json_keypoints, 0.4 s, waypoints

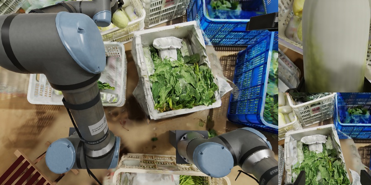R 382 -324 792, 47 2 -88, 2 -100 -1, 87. L 737 148 353, 22 -5 -97, 74 -64 20, 84. Camera 150 -14 1129, 16 2 -99, 2 -100 -1
{"right": {"points": [324.9, -326.0, 897.5, 380.7, -270.2, 792.4, 382.5, -377.6, 791.2]}, "left": {"points": [710.6, 154.4, 469.7, 775.8, 114.9, 363.4, 698.6, 181.8, 342.3]}}

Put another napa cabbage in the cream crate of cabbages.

{"right": {"points": [324.9, -326.0, 897.6, 380.7, -270.2, 792.5, 382.5, -377.6, 791.2]}, "left": {"points": [833.9, 105.0, 443.5, 884.9, 52.7, 340.3, 854.5, 123.4, 320.1]}}
